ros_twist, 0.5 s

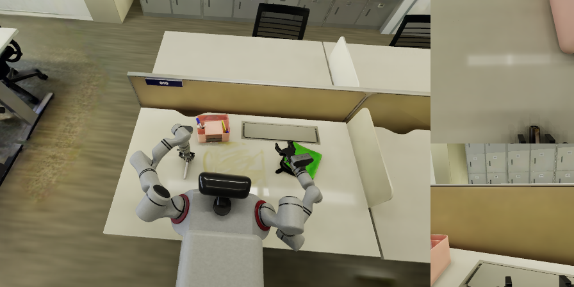R 429 -316 160, 92 29 -27, 30 -95 0, 63. L 364 207 22, 8 0 -100, -1 -100 0, 29. Camera -191 26 1203, 49 2 -87, 8 -100 2

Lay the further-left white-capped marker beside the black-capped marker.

right_twist: {linear: {x: 0.000, y: 0.000, z: 0.000}, angular: {x: 0.00, y: 0.00, z: 0.00}}
right_gripper: {position: 0.063}
left_twist: {linear: {x: 0.007, y: -0.002, z: 0.044}, angular: {x: -0.02, y: -0.11, z: -0.07}}
left_gripper: {position: 0.030}
